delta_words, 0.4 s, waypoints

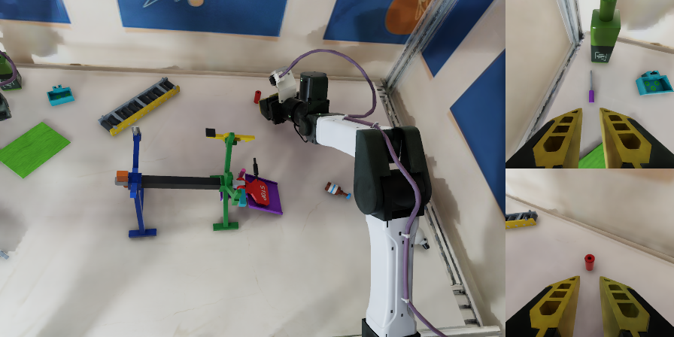R 121 655 641, -50 49 71, 82 -1 57, 24. L -524 632 521, -30 72 63, 91 2 41, 20. Camera 699, 10 84 54, 99 -12 0

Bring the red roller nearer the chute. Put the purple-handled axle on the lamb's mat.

R near 1 tipaway 0 open 1 L down 20 near 1 tipnear 1 cw 1 tipright 2 close 1
